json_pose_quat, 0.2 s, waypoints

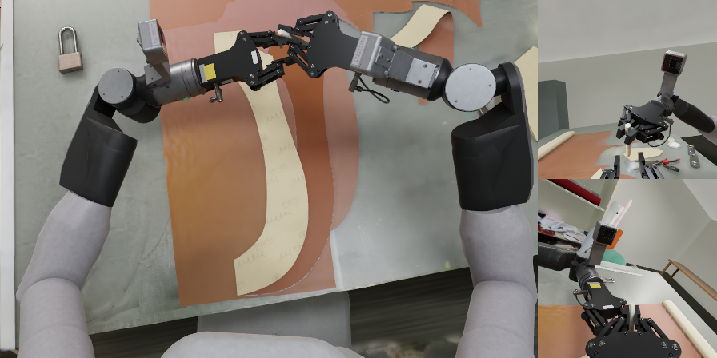R 511 -14 290, 38 92 -10, 84 -29 45, 7. L 512 -18 246, 18 -96 21, -97 -21 -9, 27. Camera 143 0 851, 27 1 -96, 1 -100 -1
{"right": {"position": [0.511, -0.014, 0.290], "rotation": [0.232, -0.503, -0.547, -0.627], "gripper": 0.007}, "left": {"position": [0.512, -0.018, 0.246], "rotation": [0.468, 0.467, -0.421, 0.621], "gripper": 0.027}}

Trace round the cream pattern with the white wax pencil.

{"right": {"position": [0.512, -0.013, 0.292], "rotation": [0.230, -0.502, -0.548, -0.628], "gripper": 0.000}, "left": {"position": [0.513, -0.017, 0.247], "rotation": [0.469, 0.466, -0.420, 0.621], "gripper": 0.028}}
